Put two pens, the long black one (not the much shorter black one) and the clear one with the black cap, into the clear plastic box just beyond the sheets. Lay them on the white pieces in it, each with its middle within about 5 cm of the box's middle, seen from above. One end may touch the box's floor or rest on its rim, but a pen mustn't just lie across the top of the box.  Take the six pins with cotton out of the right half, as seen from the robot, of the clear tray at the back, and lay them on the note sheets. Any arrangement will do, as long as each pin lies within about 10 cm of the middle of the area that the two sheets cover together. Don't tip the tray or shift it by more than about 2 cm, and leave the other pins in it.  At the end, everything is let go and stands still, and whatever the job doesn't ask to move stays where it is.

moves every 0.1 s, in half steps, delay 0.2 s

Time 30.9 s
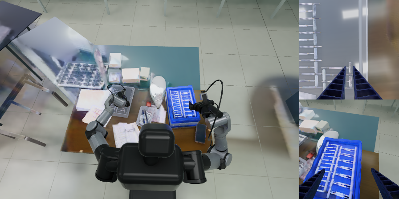C563 R583770391480557580597501525104e607773294 L443841415506592538599500485017e415764331

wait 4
L500514498
L500530496
L498534494
L498528496
L498516498
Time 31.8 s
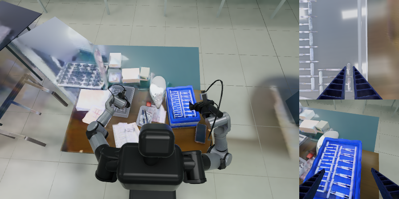C563 R583770391480557580597501525104e607773294 L444844414506592538599500484017e416766331

L496510498
L496504500498500502483
L498504498498500502483
L496504496498500500494
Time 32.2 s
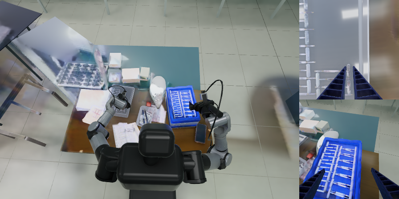C563 R583770391480557580597501525104e607773294 L444847414506592538599500484011e417767331

L496504496498500500495
L496504496500498500495
L496504498500498502495
L496504498
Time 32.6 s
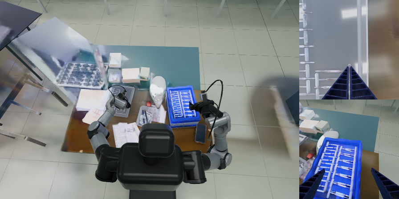C563 R583770391480557580597501525104e607773294 L444847414506592538599500484005e417767331

L496504496
L496502496
L496502496
L498504496
L498502498
L498502498
L498502498
L498482500
L498460502
L516440467
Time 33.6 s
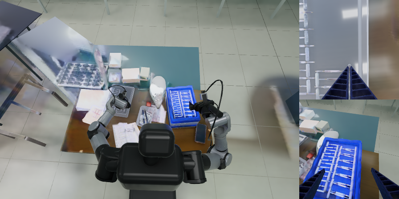C563 R583770391480557580597501525104e607773294 L444847414505593537599500485005e416766330

L532432428
L544458390502506498495
L549476377502506498495
L552490367
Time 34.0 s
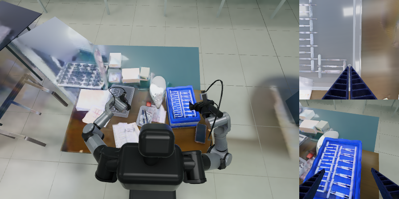C563 R583770391480557580597501525104e607773294 L446837402504593536599501486005e409765326

L552492369e475532438
L550502367e486538437
L552506369
L547528381
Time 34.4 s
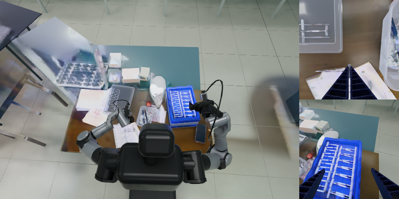C563 R583770391480557580597501525104e607773294 L455836375504593537599501485005e401770313

L542544396
L524546439
L511540479
L502520502
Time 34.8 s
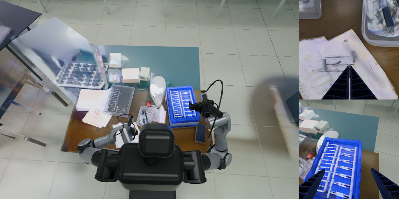C563 R583770391480557580597501525104e607773294 L462842354505593537599501485005e401777303

L502504500
L502498502
L502498502
L504498502
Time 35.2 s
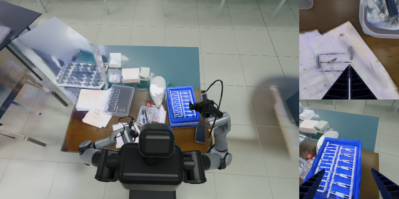C563 R583770391480557580597501525104e607773294 L464847351506593537599500484005e401778301

L504498502
L502498502
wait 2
L500496502500502500514
L500492502500502500510
L498472508502500500507
L493452512
L467452554
L442460595
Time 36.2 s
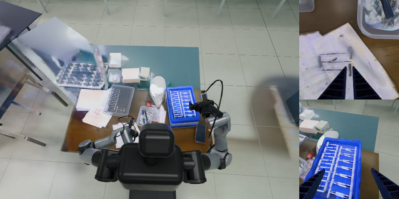C563 R583770391480557580597501525104e607773294 L463843351506593536599500483015e401777302

L425474618
L425486618
L423494616500494500500
L423496616500494500500
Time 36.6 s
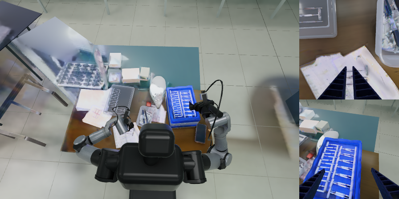C563 R583770391480557580597501525104e607773294 L453837369507593537598500482015e397769308

L423498616
L421500614e528496542
L428508608e537500546
L432514602500494500500
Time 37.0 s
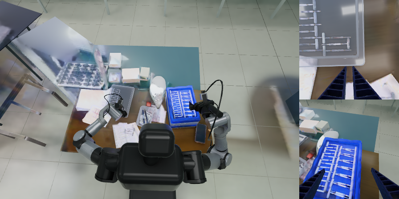C563 R583770391480557580597501525104e607773294 L438837393506593537598500482015e398764316

L452520571
L472524538
L489518513
L498504504
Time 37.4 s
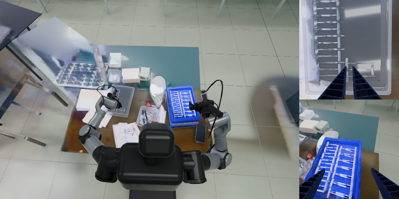C563 R583770391480557580597501525104e607773294 L427839410505593538599501484015e405764324

hold
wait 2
L500514502
L498528504
L498530502
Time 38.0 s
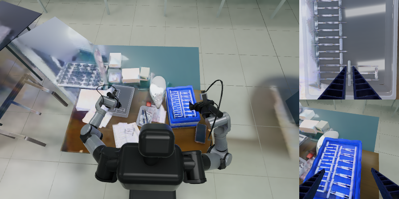C563 R583770391480557580597501525104e607773294 L425841412505593537599501485015e407764326

L498524500
L498516500
L498510500
L498504500500498500485
